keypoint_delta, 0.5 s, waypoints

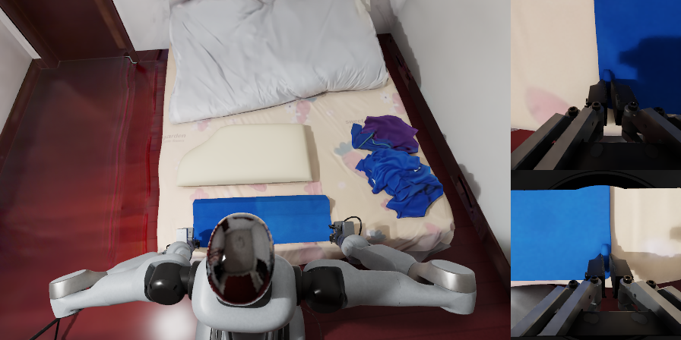R 366 1360 390, -2 91 42, 100 1 4, 9. L -310 1361 363, -1 90 43, 100 -1 4, 9. Camera 1379, -1 87 48, 100 1 0

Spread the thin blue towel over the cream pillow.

R501503484510500500492499499 L501501484491500500509500501
